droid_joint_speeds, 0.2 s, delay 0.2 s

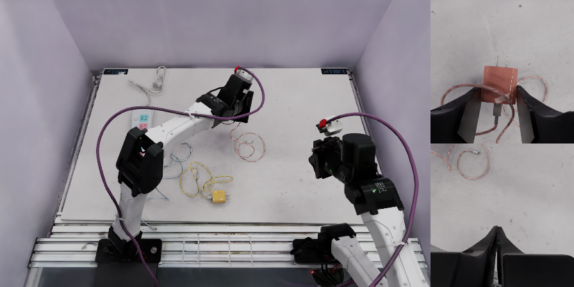R joints 9 38 46 -44 -10 -6, 217 -244 218, 76 30 -57, 35 -94 -1, 0. L joints -42 120 104 -29 -14 -18, 430 -43 157, 68 -28 -68, -34 -94 5, 44. Camera -179 11 962, 52 3 -86, 1 -100 -3

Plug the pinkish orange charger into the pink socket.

[0.00, 0.00, 0.00, 0.00, 0.00, 0.00, 1.00, 0.13, -0.28, -0.22, -0.17, -0.06, -0.13, 1.00]
